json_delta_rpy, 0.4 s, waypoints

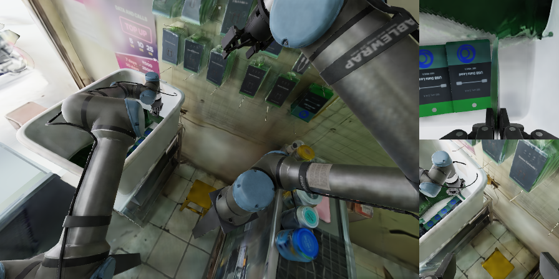R 370 -353 435, 48 3 -88, 2 -100 -2, 88. L 753 -129 -187, 0 0 -100, 70 -71 0, 9. Camera -59 -40 663, 49 -36 -80, -37 -91 19

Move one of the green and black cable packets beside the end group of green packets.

{"left": {"position": {"x": -29.1, "y": 47.3, "z": 14.0}, "rotation": {"roll": 0.0, "pitch": 0.3, "yaw": 25.6}, "grip": 0.00}}
